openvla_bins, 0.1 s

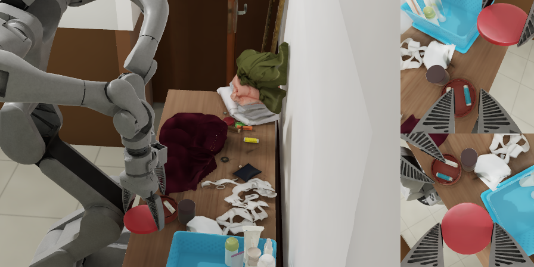R -155 231 1563, 0 80 60, 81 34 -47, 108. L -146 179 1728, 17 96 22, -91 24 -33, 54. Camera 1261, 0 -81 -59

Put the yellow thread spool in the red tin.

128 128 128 128 128 128 178 135 126 132 129 125 125 116
